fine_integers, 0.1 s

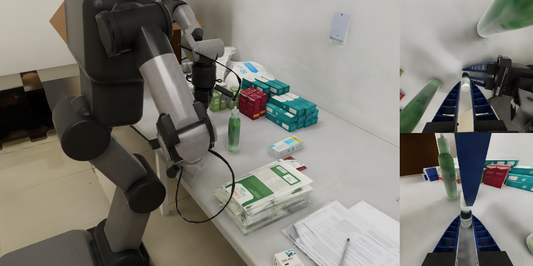R 288 -13 17, 66 71 -26, 73 -68 0, 24. L 291 -11 86, 0 0 -100, -66 -75 0, 21. Camera -270 -960 708, 42 74 -53, 87 -50 0
28771,-1250,1739,-19842,-8651,-15291,2435,29090,-1143,8584,29419,-11018,-47,2105

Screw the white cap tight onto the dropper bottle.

28759,-1262,1756,-19845,-8657,-15286,0,29143,-1238,8433,29418,-10997,-55,0
